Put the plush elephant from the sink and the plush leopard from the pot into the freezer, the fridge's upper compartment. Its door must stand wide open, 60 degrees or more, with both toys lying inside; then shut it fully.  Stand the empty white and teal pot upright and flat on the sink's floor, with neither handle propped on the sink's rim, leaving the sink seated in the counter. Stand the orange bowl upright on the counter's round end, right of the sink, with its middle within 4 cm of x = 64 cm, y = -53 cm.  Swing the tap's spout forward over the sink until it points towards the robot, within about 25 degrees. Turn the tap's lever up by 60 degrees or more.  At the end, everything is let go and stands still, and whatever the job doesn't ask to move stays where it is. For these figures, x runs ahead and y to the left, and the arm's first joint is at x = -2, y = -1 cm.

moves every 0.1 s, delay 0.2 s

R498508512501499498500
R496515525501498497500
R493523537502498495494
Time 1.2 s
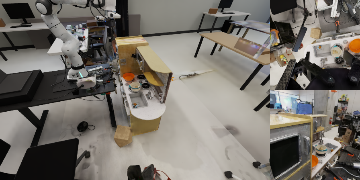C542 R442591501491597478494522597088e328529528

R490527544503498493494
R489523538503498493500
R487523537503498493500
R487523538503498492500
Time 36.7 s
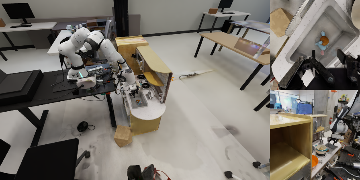C542 R495732484518598509556482581061e410585500

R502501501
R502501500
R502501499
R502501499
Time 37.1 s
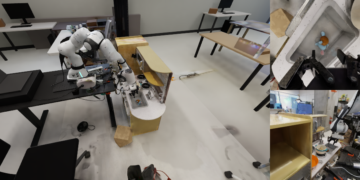C542 R495732485518598509556482581061e410585500

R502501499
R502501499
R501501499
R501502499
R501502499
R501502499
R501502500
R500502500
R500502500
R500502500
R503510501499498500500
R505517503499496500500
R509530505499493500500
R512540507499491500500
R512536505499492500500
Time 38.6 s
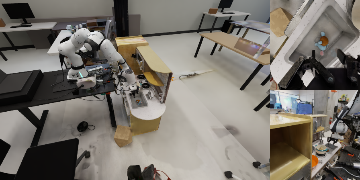C542 R496735486517598510553482583061e411588500

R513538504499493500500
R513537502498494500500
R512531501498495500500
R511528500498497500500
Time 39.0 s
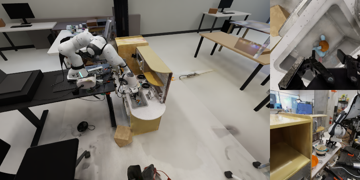C542 R498747488516598511547483586061e414599501

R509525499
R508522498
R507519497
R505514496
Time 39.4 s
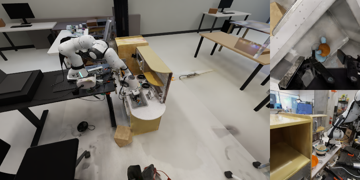C542 R500753489516598511546483587061e415606502

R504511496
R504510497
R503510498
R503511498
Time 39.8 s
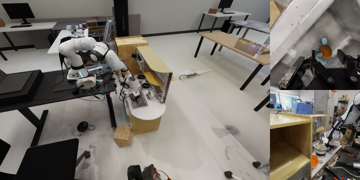C542 R501757489516598511546483587061e415610502

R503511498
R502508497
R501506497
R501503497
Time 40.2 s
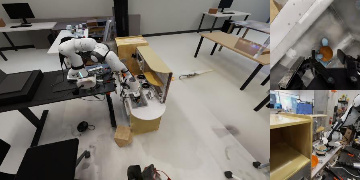C542 R502760490516598511546483587061e415613502

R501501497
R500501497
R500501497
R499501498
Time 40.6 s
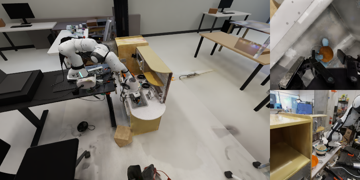C542 R502760490516598510546483587061e415614503

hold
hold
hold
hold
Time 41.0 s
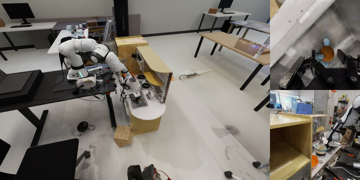C542 R502760489516598510544484588061e415614502

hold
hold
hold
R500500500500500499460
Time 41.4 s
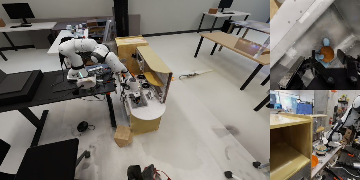C542 R502760489516598509545484588061e415614502

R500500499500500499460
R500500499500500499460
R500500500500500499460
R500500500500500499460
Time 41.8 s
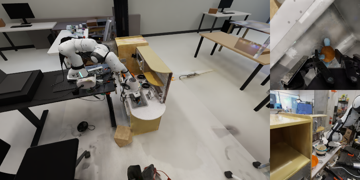C542 R502760489516598509545484588040e415614502

R500500500500500500461
R500500500500500500462
R500500500500500500462
hold
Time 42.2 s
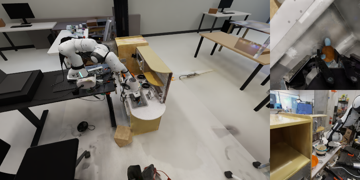C542 R502760489516598509545484588038e415613502

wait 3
R498489499
R496478498
R492457496
R487437496
R479422504501498501490
R470414513501497501490
R470433515501497501490
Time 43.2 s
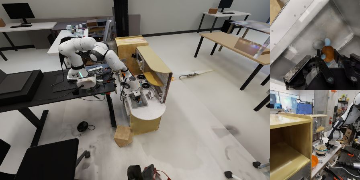C542 R503750486518598508546484587038e414605501

R458441529499494502490
R450447540497491502490
R443448551496490502490
R453458541496492502490
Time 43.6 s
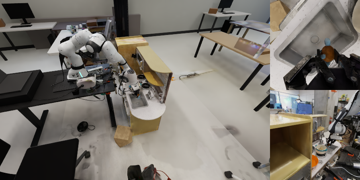C542 R497733491517598509543484589038e411586502

R452455542495492502490
R451452542494492502490
R448448547494492502490
R458457536495495502490
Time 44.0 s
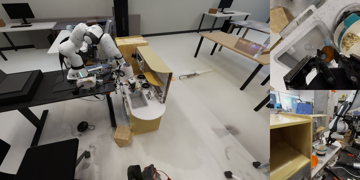C542 R487724504516598507534488593038e407572509

R463460532496496501490
R467463527496496501490
R467465528496496500490
R473470523497497500490
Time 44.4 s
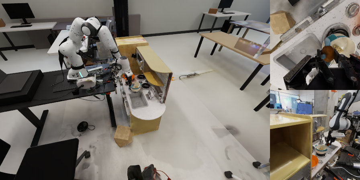C542 R476714517513599505527492596037e402560519

R473469527497497500490
R473469529498497500490
R472467533498497500490
R476471527498498500490
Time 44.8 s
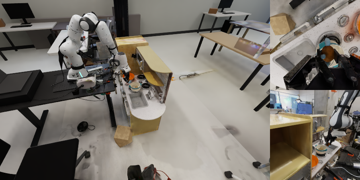C542 R471709525513599504524493597037e398554524

R474471528498497500490
R473471529498497500490
R470471533499496500490
R474474527499497500490
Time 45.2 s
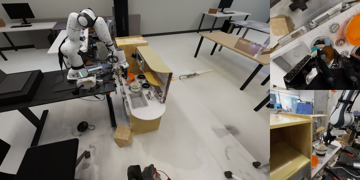C542 R465704534512599503520494598037e393549530

R473473528500497500490
R471473528500496500490
R469473532500496501490
R472476527500497501490
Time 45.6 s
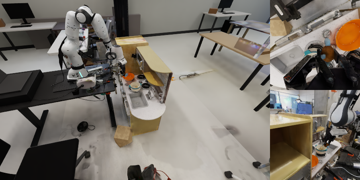C542 R459699544512599504516494599037e387544534

R470476529501496501490
R468476530501495501490
R465476533501495501490
R469478527501496501490
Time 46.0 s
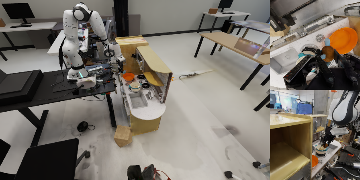C542 R453695553512599506510493599037e381540537

R467478528501496501490
R465478528501495501490
R462478531501495501490
R467480525501496500490
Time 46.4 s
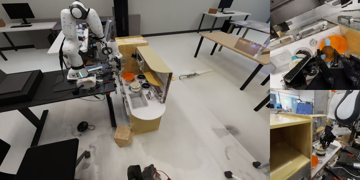C542 R445691562512599508504492600037e375537538

R467480526501495500490
R466480527501495499490
R464480530502494499490
R469482524501494499490
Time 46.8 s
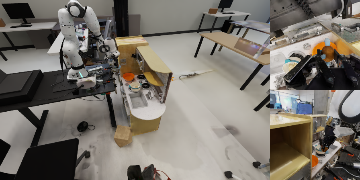C542 R436688571511599510498490600037e369534540

R472484526502493497490
R475485529502493496490
R475486534503492495490
R480488528502494496490
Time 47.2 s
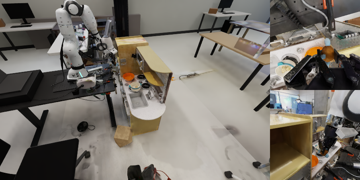C542 R428686581511599513493488599037e363532542

R485491531503495495490
R491493534504496494490
R492496541505497493490
R493498536504498494490
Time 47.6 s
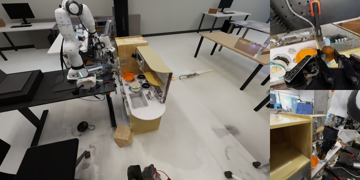C542 R423684593514597517485485598037e361532545

R497503538505499495490
R503505541506500494490
R509508546506501494490
R510508538505501495490
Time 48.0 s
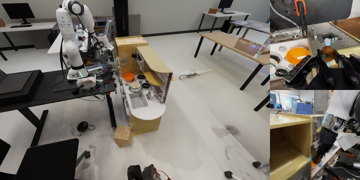C542 R421684602519596522481482597037e362534549

R512510541505501495490
R514510543506502495490
R516511547506502494490
R514510539505502495490
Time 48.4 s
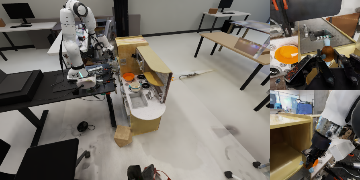C542 R422686614524593527479478595037e367537556

R517511539505502495490
R521511540506502494490
R525510543507502493490
R531511542507502493490
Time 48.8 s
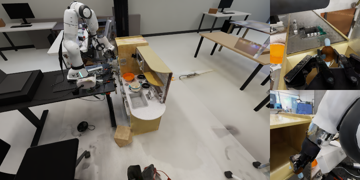C542 R425688626528590533478473594037e373543564

R535512540507502493490
R537512536507502493490
R536511531507502494490
R532510525506501494490
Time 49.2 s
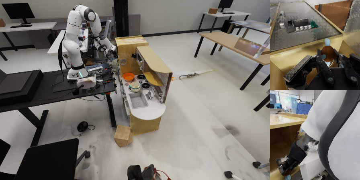C542 R433691637534586539477468592037e379550570

R529509519505501495490
R525507515504501496490
R521504512503501497490
R518503510502500498490
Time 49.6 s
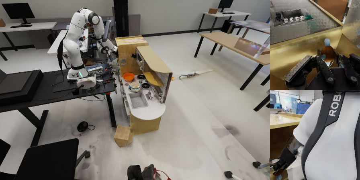C542 R440694643538582543475464590036e384556573

R516502509
R514502508e502507506
R514503507e501507507
R513504506
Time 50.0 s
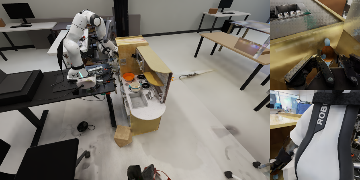C542 R443694646539581544475463589036e387559574

R510503506
R506502506
R504501505
R502501504
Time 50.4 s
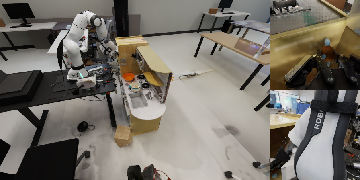C542 R446695646540580545475463589036e388561575

R502501503
R502501503
R502501502
R501500502
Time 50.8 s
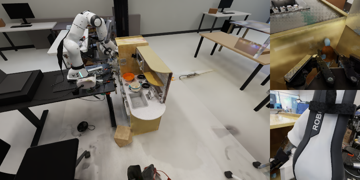C542 R446695647540580545475463589036e388561575

R501500500
hold
hold
hold
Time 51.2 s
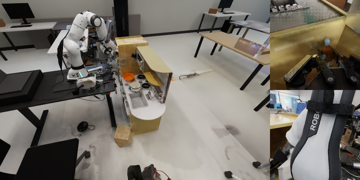C542 R447695648540580544475463589036e387561576

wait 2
R499500499500501499517
R499500499500501499517
R500500499500501499517
R500499499501501499511
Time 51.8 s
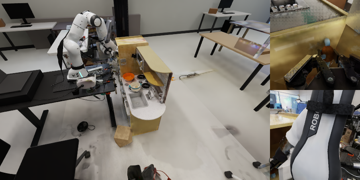C542 R447696647540580544475463589042e387561576

hold
hold
hold
hold
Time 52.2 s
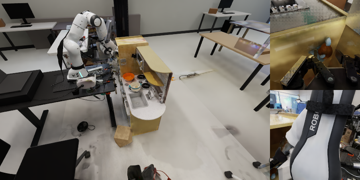C542 R447695647540580544475463590053e387561576

hold
hold
R498501499
hold
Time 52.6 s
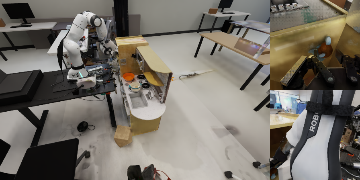C542 R447695647541580544475463589053e387561576

R490498494498499502500
R482495489497499503500
R471491481495499505500
R463485475493500506500
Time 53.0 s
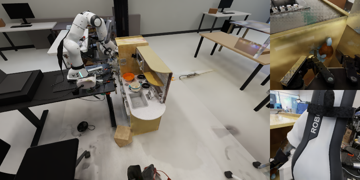C542 R446696646540580544475463590053e386561576

R460482473493499507500
R460480467492499508500
R463481461491499508500
R465482456491499508500
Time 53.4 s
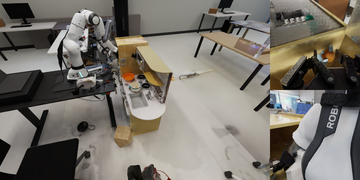C542 R435694639536584539478467592053e381554574

R473484465493499506500
R480487462493498505500
R487489457494498505500
R491491450494498505500
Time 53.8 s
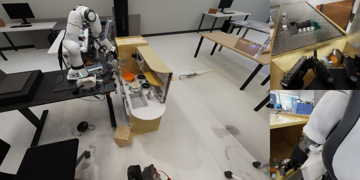C542 R429692630533588535479471593053e377548569

R494492459495498504500
R495492458496497504500
R494492458496497504500
R495492454496496504500
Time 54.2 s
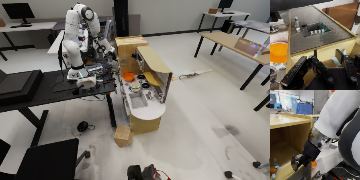C542 R428691617531590531482474595053e376544563

R496492463497497503500
R497492462497498504500
R498492460497499504500
R499493455497499505500
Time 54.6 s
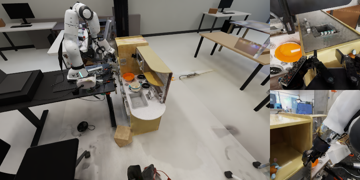C542 R428691604528592528482476595053e377541555

R499492464498500504500
R504494462498503504500
R507495462499506505500
R510497459500508506500
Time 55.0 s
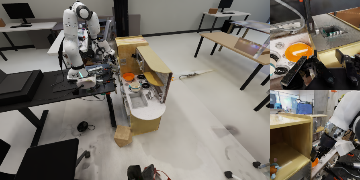C542 R429691593527593527484477596053e378540548

R509496467499506505500
R514498466500509505500
R518500467501513506500
R518500471501513506500
